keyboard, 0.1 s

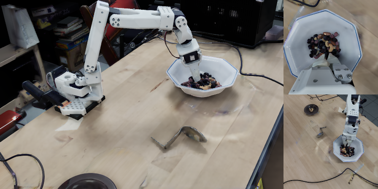R 107 379 610, 28 96 4, 4 3 -100, 10. Camera 430, -4 57 82, 100 7 0

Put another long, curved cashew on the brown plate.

> d7 s3 i1 e2 l1 z4
